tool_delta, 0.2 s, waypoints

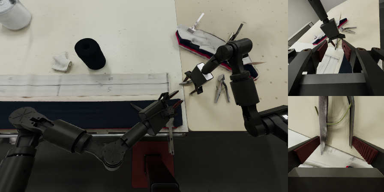R 308 734 281, 0 100 0, 43 0 -90, 86. L 165 529 151, 68 43 59, 43 41 -80, 43. Camera 742, 2 96 29, 100 -2 0

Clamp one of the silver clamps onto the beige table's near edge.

R504498498500500500498 L500500500500500500501
